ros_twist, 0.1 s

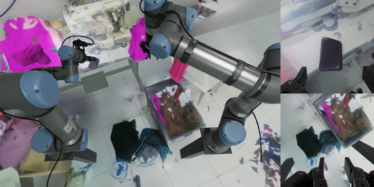R 377 -90 359, -3 -8 -100, -26 -96 9, 35. L 559 333 119, 52 -9 -85, -16 -99 0, 87. Camera -173 7 1049, 44 -2 -90, -4 -100 1

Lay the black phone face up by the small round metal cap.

right_twist: {linear: {x: 0.000, y: 0.000, z: 0.000}, angular: {x: 0.00, y: 0.00, z: 0.00}}
right_gripper: {position: 0.035}
left_twist: {linear: {x: 0.005, y: 0.002, z: -0.013}, angular: {x: 0.00, y: 0.00, z: 0.00}}
left_gripper: {position: 0.088}
